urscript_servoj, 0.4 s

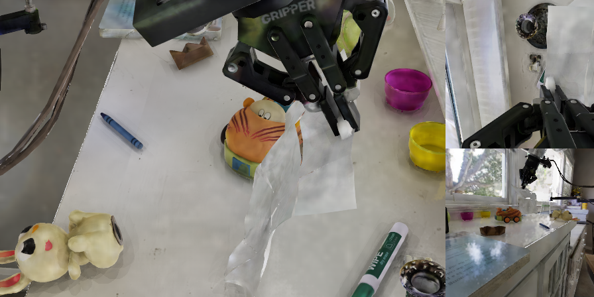R joints 1 -21 -21 -135 -17 144 -75, 524 -209 184, 44 -21 -87, -80 34 -49, 9. Camera 333 -595 487, 19 76 -62, 97 -24 0
servoj([0.0224, -0.3675, -0.3694, -2.3494, -0.2927, 2.5157, -1.3104])
rq_move(230)

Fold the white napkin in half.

servoj([-0.0237, -0.5295, -0.3413, -2.5575, -0.3463, 2.5750, -1.2690])
rq_move(254)
